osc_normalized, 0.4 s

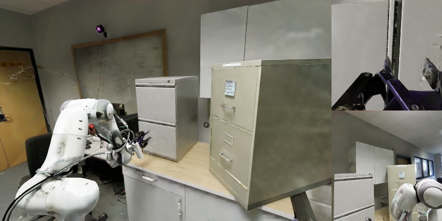R 703 187 276, 92 -24 30, 30 -1 -95, 56. Camera -180 -548 744, 81 53 -24, 54 -84 -4

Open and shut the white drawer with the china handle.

[-0.119, 0.002, -0.329, -0.013, 0.180, -0.006, -0.26]
